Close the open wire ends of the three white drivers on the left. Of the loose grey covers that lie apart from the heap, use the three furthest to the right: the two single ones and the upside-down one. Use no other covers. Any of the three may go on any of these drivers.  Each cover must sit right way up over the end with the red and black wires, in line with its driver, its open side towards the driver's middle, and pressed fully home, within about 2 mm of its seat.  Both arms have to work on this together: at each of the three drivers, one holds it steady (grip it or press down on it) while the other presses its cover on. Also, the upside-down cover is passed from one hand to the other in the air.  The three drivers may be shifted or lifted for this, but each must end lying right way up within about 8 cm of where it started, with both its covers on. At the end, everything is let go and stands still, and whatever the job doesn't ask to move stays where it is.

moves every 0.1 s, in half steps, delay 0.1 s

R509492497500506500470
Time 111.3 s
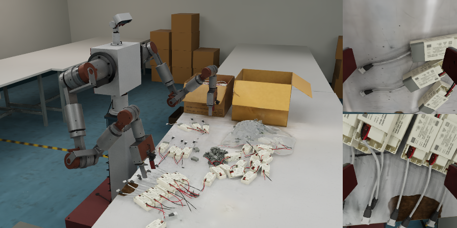C520 R471704590522597489462498407084e402688600 L568700788500600503469503405085e513676813

R520480497502512499470
R539472490503530503489
R557468486504548505500
R568474483506566504500
R574484481508580505500
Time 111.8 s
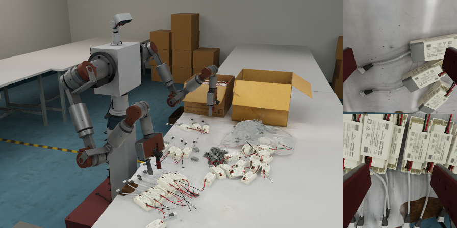C520 R482699585513598485430498428057e418684603 L568700788500600503469503405085e513676813

R577492484508582505500
R575496485510582503500
R575500485511582500500
R575506485511582500500
R574510486512582498500
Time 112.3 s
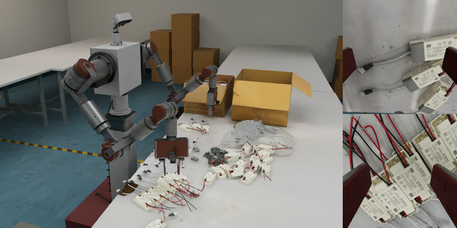C520 R500700580499599488400499494056e441675611 L568700788500600503469503405085e513676813

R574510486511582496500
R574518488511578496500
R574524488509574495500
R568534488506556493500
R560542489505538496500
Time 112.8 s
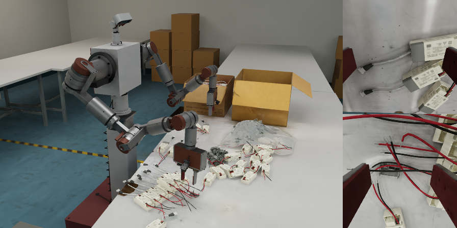C520 R519707574498600498423500564056e456662616 L568700788500600503469503405085e513676813

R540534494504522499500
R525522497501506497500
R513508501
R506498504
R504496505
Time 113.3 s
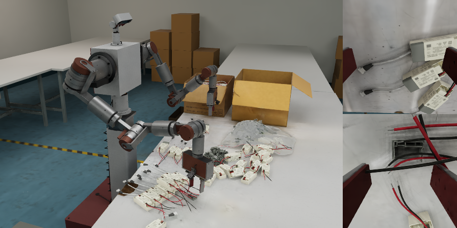C520 R526715573499600499433500574056e459658615 L568700788500600503469503405085e513676813

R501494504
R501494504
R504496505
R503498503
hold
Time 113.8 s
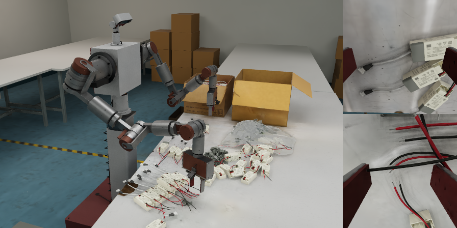C520 R527714573500600499433500574056e459658615 L568700788500600503469503405085e513676813

hold
R494496496
R487494488
R474494475500502500500
R464496466
R460502461500504500500
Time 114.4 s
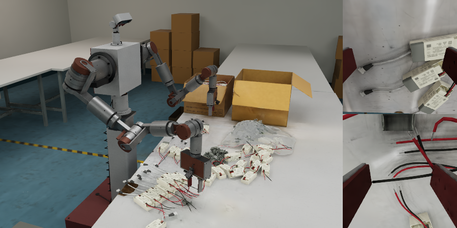C520 R523713569500600499434500575056e458659613 L568700788500600503469503405085e513676813

R460506461
R471506472
R481506483
R491504493
hold
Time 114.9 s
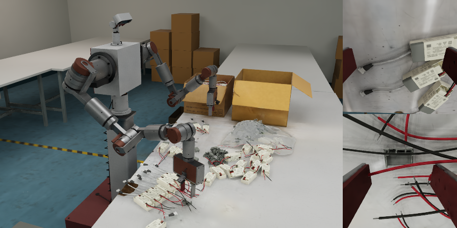C520 R515714562500600499435500576056e454663610 L568700788500600503469503405085e513676813

hold
hold
R500508500
R499516498500496500500
R501526497500494500500
R502534499500494500500
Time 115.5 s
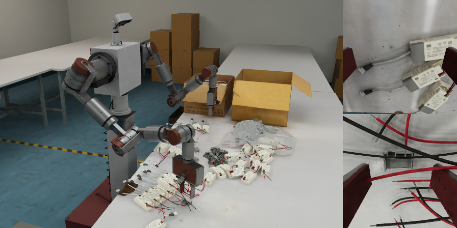C520 R515717562500600499433500574056e453664610 L568700788500600503469503405085e513676813

R500532500
R500530500
R500522500
R500512500
R500504500500500500460
